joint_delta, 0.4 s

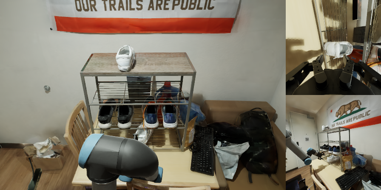R joints -193 -75 135 -200 -87 -93, 576 20 159, 75 -11 -65, 64 -10 76, 58. Camera -298 -15 1090, 84 -1 -54, -1 -100 0

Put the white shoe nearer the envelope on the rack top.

R498503505494500500501
